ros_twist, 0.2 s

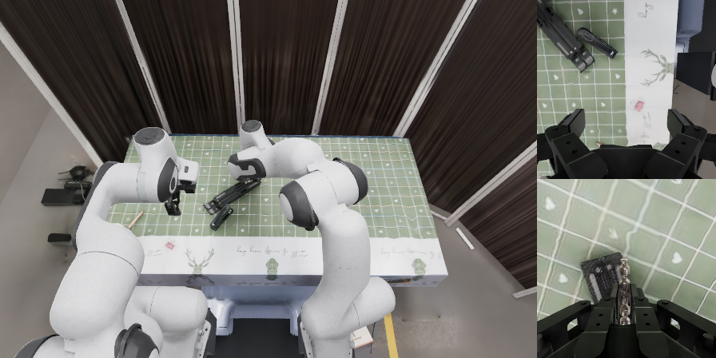R 571 14 81, 0 0 -100, -93 -38 0, 11. L 334 243 316, 1 0 -100, -100 3 -1, 85. Camera -157 -23 1219, 54 -2 -84, -1 -100 2

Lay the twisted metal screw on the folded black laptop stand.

right_twist: {linear: {x: -0.051, y: 0.131, z: -0.009}, angular: {x: 0.00, y: 0.00, z: 0.00}}
right_gripper: {position: 0.000}
left_twist: {linear: {x: 0.000, y: 0.000, z: 0.000}, angular: {x: 0.00, y: 0.00, z: 0.00}}
left_gripper: {position: 0.085}
